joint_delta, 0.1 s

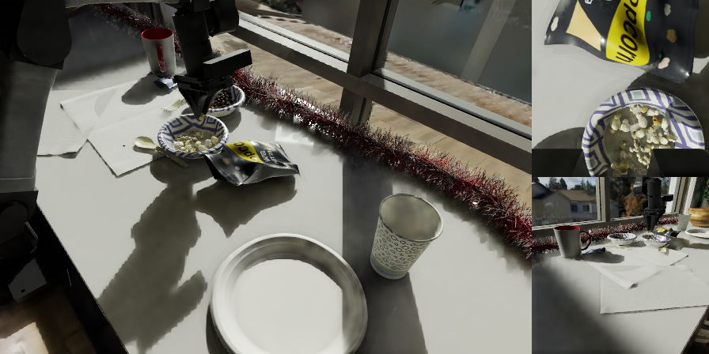R joints 3 120 111 -82 15 89, 399 23 73, 1 -25 -97, -100 -8 1, 15. Camera 58 -543 476, 51 53 -67, 74 -67 3

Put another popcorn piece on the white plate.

R494497504497500485499
